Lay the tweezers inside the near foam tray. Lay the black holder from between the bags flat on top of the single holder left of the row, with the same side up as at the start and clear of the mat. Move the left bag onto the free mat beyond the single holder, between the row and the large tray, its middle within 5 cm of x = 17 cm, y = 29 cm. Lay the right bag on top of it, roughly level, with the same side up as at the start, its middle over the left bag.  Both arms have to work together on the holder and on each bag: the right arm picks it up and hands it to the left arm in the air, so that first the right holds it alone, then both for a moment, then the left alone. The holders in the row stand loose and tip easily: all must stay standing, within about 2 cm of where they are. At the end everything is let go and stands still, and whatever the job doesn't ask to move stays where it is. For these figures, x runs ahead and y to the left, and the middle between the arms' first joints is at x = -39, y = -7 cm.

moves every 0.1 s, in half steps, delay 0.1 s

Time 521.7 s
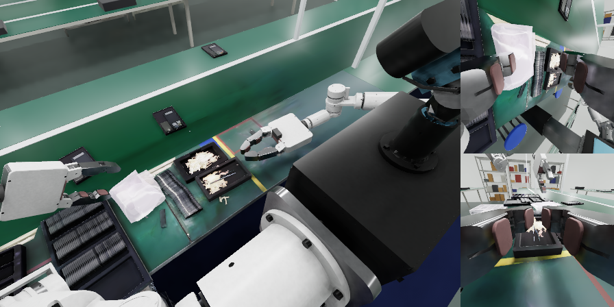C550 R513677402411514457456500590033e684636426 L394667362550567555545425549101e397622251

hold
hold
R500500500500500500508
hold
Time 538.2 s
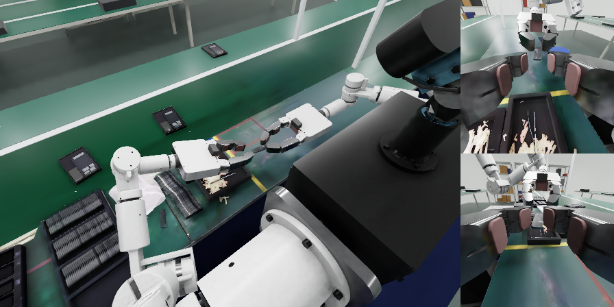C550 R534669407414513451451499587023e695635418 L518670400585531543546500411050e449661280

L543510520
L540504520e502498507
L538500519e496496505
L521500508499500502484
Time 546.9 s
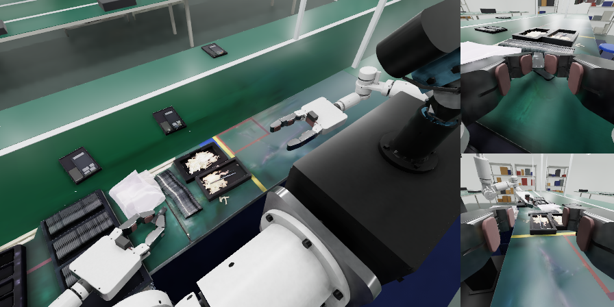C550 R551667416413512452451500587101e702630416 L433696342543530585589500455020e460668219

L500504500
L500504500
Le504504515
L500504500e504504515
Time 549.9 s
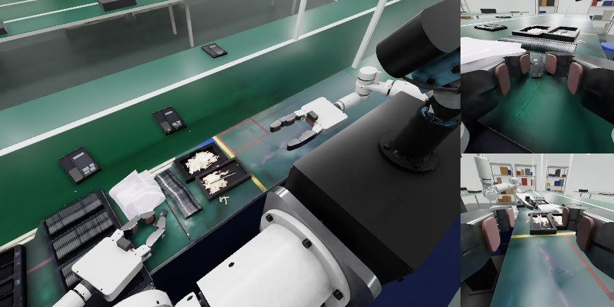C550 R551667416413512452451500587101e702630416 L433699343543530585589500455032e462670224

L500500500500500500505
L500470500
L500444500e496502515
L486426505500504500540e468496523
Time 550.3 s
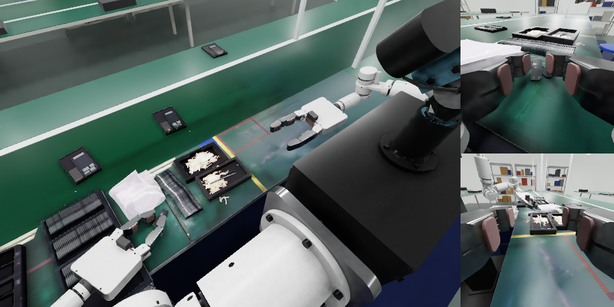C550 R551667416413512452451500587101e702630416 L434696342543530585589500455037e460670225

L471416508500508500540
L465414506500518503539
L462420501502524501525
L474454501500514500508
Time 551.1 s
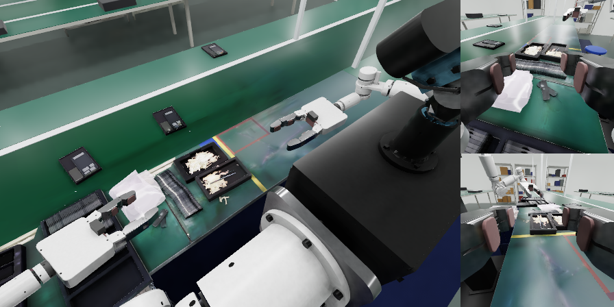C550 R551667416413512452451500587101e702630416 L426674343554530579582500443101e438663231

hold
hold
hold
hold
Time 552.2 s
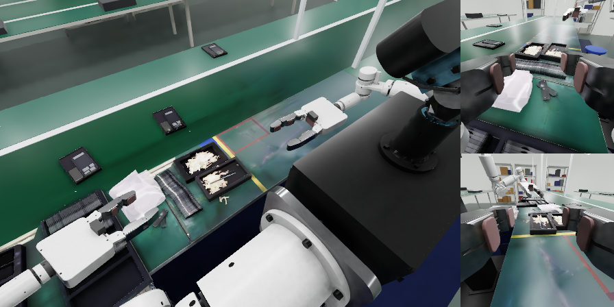C550 R551667416413512452451500587101e702630416 L426674343554530579582500443101e438663231

done
